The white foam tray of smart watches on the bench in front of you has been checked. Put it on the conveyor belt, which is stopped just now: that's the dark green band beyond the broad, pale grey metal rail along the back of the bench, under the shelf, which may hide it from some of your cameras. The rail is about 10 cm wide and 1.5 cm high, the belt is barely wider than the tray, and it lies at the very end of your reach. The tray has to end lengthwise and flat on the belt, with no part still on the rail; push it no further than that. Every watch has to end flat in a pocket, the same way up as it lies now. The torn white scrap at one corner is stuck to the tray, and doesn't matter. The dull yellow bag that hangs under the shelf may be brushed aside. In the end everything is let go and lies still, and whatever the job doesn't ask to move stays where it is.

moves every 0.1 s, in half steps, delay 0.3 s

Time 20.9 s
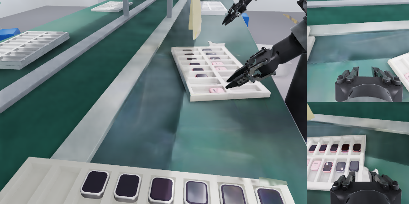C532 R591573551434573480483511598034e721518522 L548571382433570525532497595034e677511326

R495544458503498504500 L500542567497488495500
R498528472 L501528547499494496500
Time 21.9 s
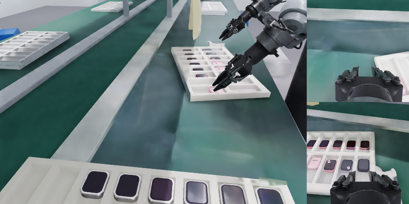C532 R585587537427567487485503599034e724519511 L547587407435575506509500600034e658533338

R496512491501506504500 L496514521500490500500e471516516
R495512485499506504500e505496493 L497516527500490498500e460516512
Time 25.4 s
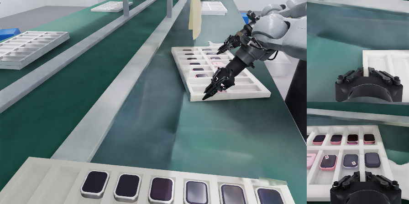C532 R580604531421561495493500600014e722523509 L542604419436577495493501600013e639542347

R494462501 L496458501
R496474501 L496472501
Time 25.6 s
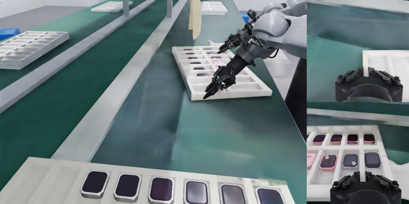C532 R581602530422562495493500600014e723522509 L543603419437577494493501600013e639542347

R496486501 L496486501
R496494501 L498494500
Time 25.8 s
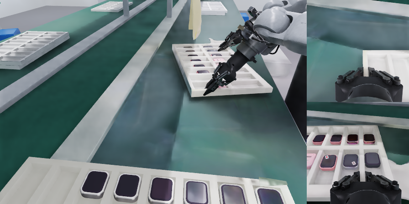C532 R580599531421562495493500600014e723521509 L543599419436577495493501600013e639542347

R496494501 L498494498
R496494501 L498494498
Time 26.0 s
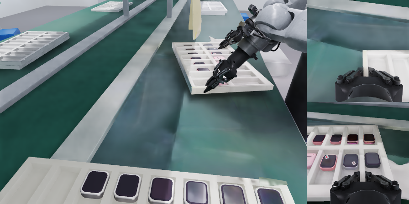C532 R580597531421562495493500600014e724520509 L543597419436576495493501600013e639542347

R498496500 L498496498
R498498500
hold
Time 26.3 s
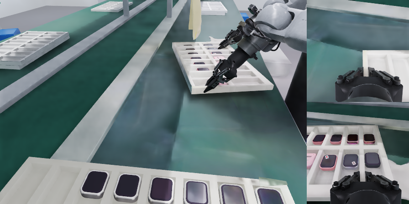C532 R580597531421562495493500600014e724520509 L542597419436576495493501600013e639542347

hold
R482498504500502502490 L475500505500502500490
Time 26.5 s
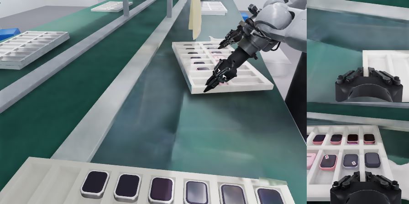C532 R580597531421561495493500600014e724520509 L542597419435576495493501600013e639542347

R467498507500504502490 L451500512
R455498507500506502490 L434500516500504502490
R451500508500506500490 L430502517500506500490e437502511
R451502508498506500490 L429502515e430498508
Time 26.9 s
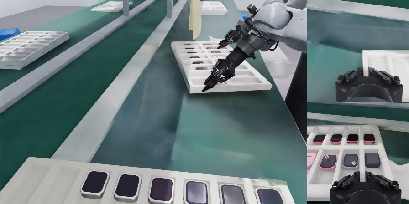C532 R578597531421561495494500600014e723522509 L539597420435576496494501600013e637543348

R449500509498506502490 L426500517500506502490
R449500509500506502490 L428502519500506502490
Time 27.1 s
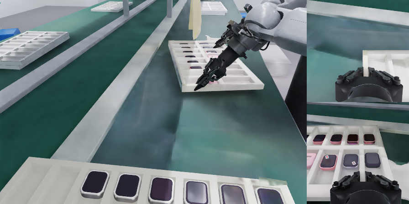C532 R574596532421561497496499600014e720525510 L533597422435576497496500600013e632544350

R451500508500506500490 L432504516498506500490
R451500508500506500490e460526516 L430502518e422484510
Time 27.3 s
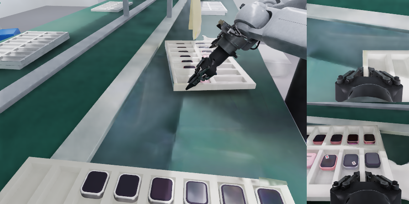C532 R569596533421561498498500600014e716528510 L525596424435576499498500600013e625543351

R449500509500506502490e459524517 L428502517498504498490e417478505
R448500507500506502490 L428502515498506500490
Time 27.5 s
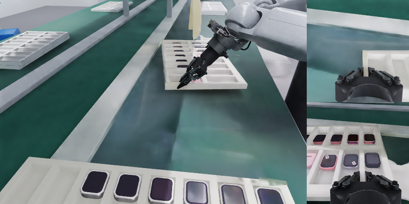C532 R564596534421561500500500600014e712532511 L518596426435576500500500600014e619543352

R448500507500506500490 L430504517500506500490
R448502507498506500490 L430504517498506500490
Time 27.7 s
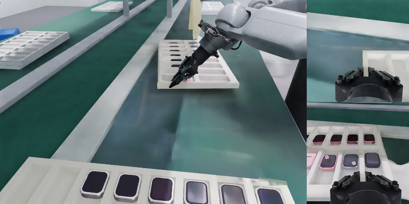C532 R559596535421561502502500600014e708534512 L511596428435576501502500600013e612542354

R449500509498506500490 L430502517498506500490e427470513
R450500506500506500490e454520516 L430504517e424464509
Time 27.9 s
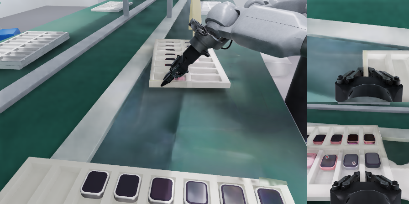C532 R554596536421561504504499600014e704537513 L504596430435576503504500600013e606540355

R446498507500506502490e455518518 L426502515498504500490
R448500507500504500490 L430504517498506500490
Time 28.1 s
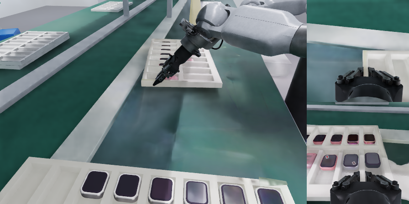C532 R550596537421561505506500600014e699540513 L497596432435576504506500600013e600539357

R448500507500506500490 L430504517498506500490
R448500505500506500490 L428504517498504500490e438464527
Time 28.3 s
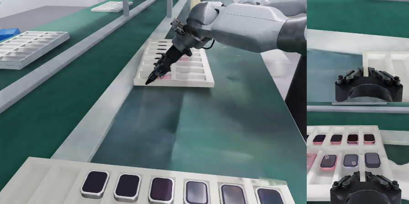C532 R545597538421561507509500600014e695542514 L490596434435576506508500600013e593535358

R447502503498506500490e451514508 L428502515498504500490e436458527
R448500505498506502490e451512510 L428502515498504500490
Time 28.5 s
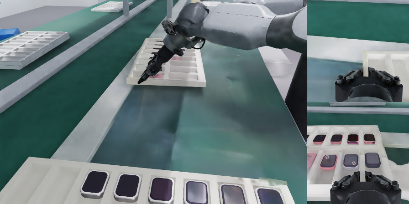C532 R540596539421561509510500599014e690543515 L483596436435576507511500599014e587533361

R446500507500506500490 L430504517498504500490
R448500505 L431504514498504498490
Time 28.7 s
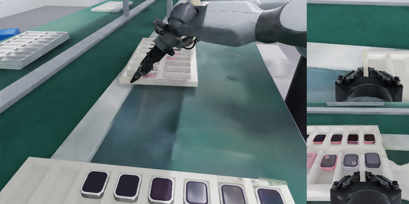C532 R535597540421561510513500599014e685545515 L476596438435576508513500599013e582530364

R447500501500504500490 L431504512498504498490e450456543
R453500501500506502490 L437504511498504500490e453456540
